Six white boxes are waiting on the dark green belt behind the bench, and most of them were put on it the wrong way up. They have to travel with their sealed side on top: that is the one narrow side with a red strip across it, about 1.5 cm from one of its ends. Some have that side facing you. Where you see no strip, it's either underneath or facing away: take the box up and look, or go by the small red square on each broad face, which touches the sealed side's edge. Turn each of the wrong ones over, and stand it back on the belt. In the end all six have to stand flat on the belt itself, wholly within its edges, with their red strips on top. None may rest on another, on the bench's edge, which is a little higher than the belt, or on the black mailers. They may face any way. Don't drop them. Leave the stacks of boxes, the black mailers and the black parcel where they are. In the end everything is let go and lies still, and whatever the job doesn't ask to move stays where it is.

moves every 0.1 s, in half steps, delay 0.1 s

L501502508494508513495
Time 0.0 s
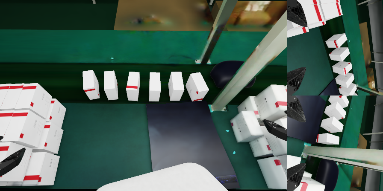C559 R617630305473559576594499534093e608641207 L393630285531558575592501461092e402640187

L503504516489514523495
L512512534478534548500
L517518549470548567500e379368522
L525530568468562574500e374344551
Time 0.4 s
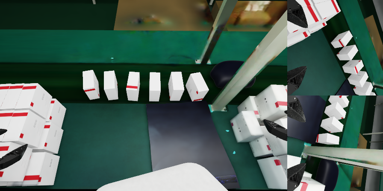C559 R617630305473559576594499534093e608641207 L394631290526572564582518446088e391630190

L530540576468568574500
L535556592476564554500
L541566604484560535500
L540576605497536503500
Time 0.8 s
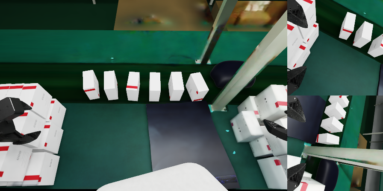C559 R617630305473559576594499534093e608641207 L400638307513590542538535414088e373605204

L539576603507516483500
L536582595516490467500
L538586593522472459500
L540596581527450449500
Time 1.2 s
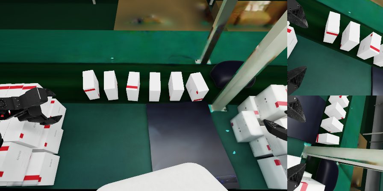C559 R617630305473559576594499534093e608641207 L409652329528582550538538416088e372602215

L541600577530434446500
L546602567525424443500
L553594564521420444500
L555588574512414447500
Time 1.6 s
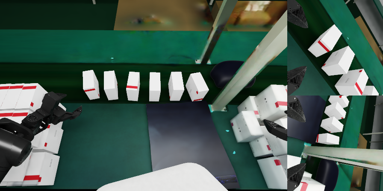C559 R617630305473559576594499534093e608641207 L415671346520558579584531456088e383625215

L555588583503414446500
L546566586497432459500
L533556578489446472500
L512528559492466488500
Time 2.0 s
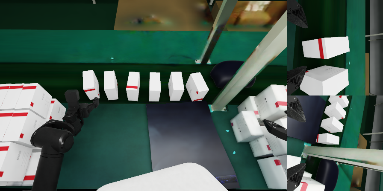C559 R617630305473559576594499534093e608641207 L421687361490555583599504509088e415652225

L512516540496484493500
L499508517497494499500
L502502506
hold
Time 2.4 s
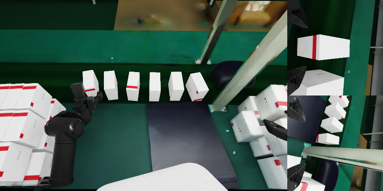C559 R617630305473559576594499534093e608641207 L422690367483558579598500521088e425654235

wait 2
L495512523
L490522546497502499500
L488522563
L484518571
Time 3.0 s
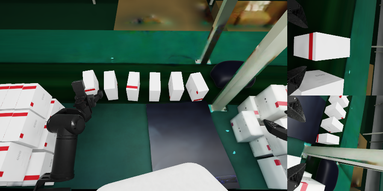C559 R617630305473559576594499534093e608641207 L421693373484559579598500520088e426652240

L488514553
L494510534e489482529
L499506515e487490513
L494500506
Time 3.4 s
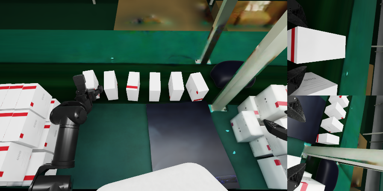C559 R617630305473559576594499534093e608641207 L420696382485560579598499520088e425648248

L496498501
hold
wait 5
L500500500503500501462
L500498500503500501462
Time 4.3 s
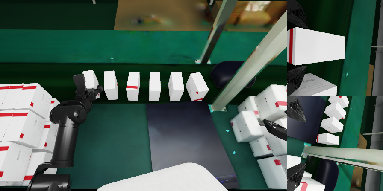C559 R617630305473559576594499534093e608641207 L419696383484559579598500520086e425648249

L499502498500500500467
L499500498500500500485
L500488500500498500491
L498474501502498499491
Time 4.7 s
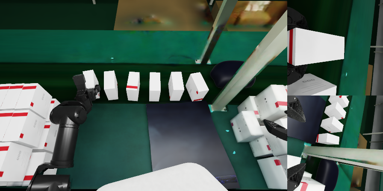C559 R617630305473559576594499534093e608641207 L419695382484559579598500520059e424647249

L490440514501512515491e465480514
L482412527500526532490e442462528
L470412544499546559490
L474434549494560576490
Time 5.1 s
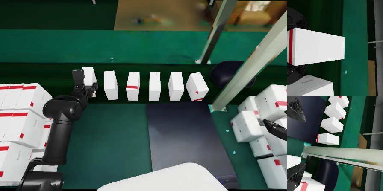C559 R617630305473559576594499534093e608641207 L417686384485559580599516507059e417643252

L472468535492566583490
L469478527495570584490
L472488511494572582490
L474490505493572580490
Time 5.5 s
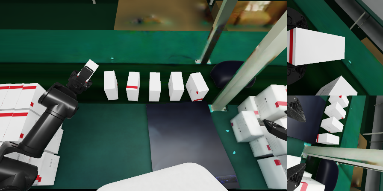C559 R617630305473559576594499534093e608641207 L412679391492556583568564463059e401627257

L480492498491572579490
L483492493489572580490
L492492490488572578490e473456503
L496492487486570578490e484460508
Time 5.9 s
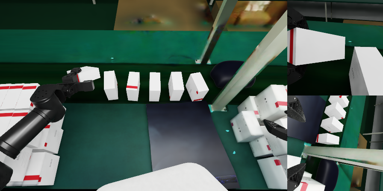C559 R617630305473559576594499534093e608641207 L410678390503561580497580440059e391615257

L506498485484568577490
L513496487484568577490
L521508487482566578490
L529518486482564578490
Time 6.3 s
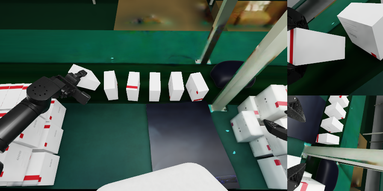C559 R617630305473559576594499534093e608641207 L411680386503572569429550450059e391607261

L538534487482558565490
L533542491484548554490
L519534494491532535490
L515524495494520521490
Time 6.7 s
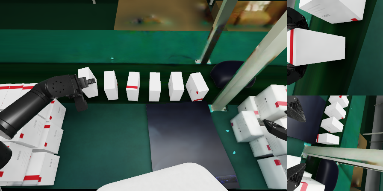C559 R617630305473559576594499534093e608641207 L417688383494580560402508480059e397603269

L506508500498508511490e511508507
L505500503
L506496504
L503498503
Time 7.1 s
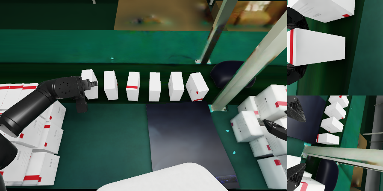C559 R617630305473559576594499534093e608641207 L418690382491580559401500485059e399604271

L503498503
L503496503
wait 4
L501510502
L499522504
L499526503
L497522499
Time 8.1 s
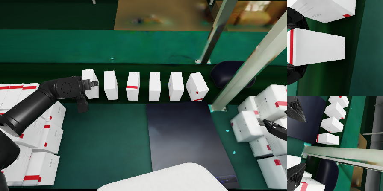C559 R617630305473559576594499534093e608641207 L418692383492580560401500486059e400605271

L497512499
L499508498
L499504498
L499504498
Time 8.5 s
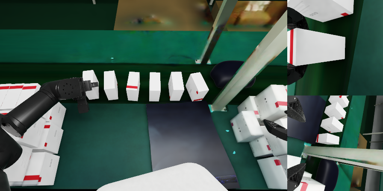C559 R617630305473559576594499534093e608641207 L418693383491580559401500486059e401606272

L497504499
L497504499
hold
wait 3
L500500500500500500529
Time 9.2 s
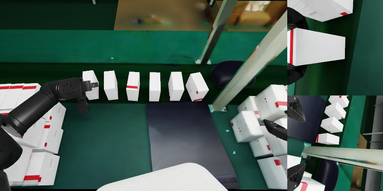C559 R617630305473559576594499534093e608641207 L418694383491580559401500485059e401606271

L499500498500500500529
L502486489501500502524
L503474478501500502510
L506444456503500501500
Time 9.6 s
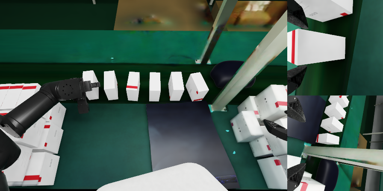C559 R617630305473559576594499534093e608641207 L418692382491580560401499485086e399605270

L506420437504500501500
L530418427513502502500
L550430422520500504500
L588486430524500502500
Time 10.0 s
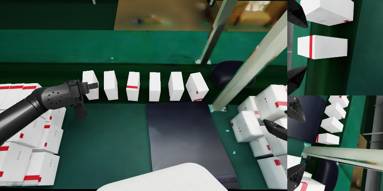C559 R617630305473559576594499534093e608641207 L421677371488575565401498484087e388602261

L607524447528498501500
L619562458530504501500
L620576468532508502500e551600502
L590580486528508503500e557596500
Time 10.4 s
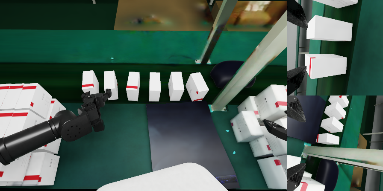C559 R617630305473559576594499534093e608641207 L440679364486556582401500483087e389611257

L566578503524510502500
L525550517516506503500
L506538513505502503500
L497514509
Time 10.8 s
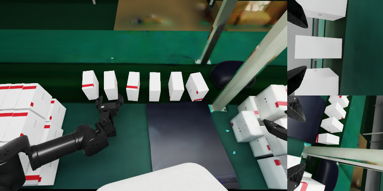C559 R617630305473559576594499534093e608641207 L452690366490542590401501489087e398625257

L501508502
L499506498
L499504498
L499504498
L499504498
L499504498
L499504498
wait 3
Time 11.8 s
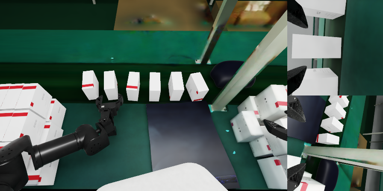C559 R617630305473559576594499534093e608641207 L451691367490541590401501489087e400626258

hold
L501508521
L500518542
L493514561
L488510570
L489504554
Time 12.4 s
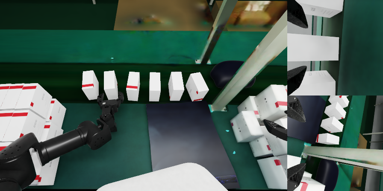C559 R617630305473559576594499534093e608641207 L451695374491542590401501489087e404627260

L493500536
L498498518
L499494509
L499494504
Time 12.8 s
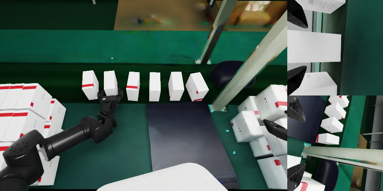C559 R617630305473559576594499534093e608641207 L450696380490542590401500489087e408628263

L499494504
L499494504
L499494504
L499496503
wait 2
